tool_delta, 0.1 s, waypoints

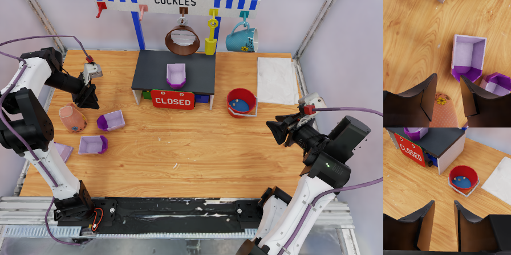R 252 592 329, -51 23 83, 85 -2 52, 29. L -350 749 491, 63 76 15, 42 -18 -89, 38. Camera 855, 1 89 46, 100 -2 0

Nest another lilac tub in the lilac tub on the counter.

R500500500501501499501 L478506533486503502499
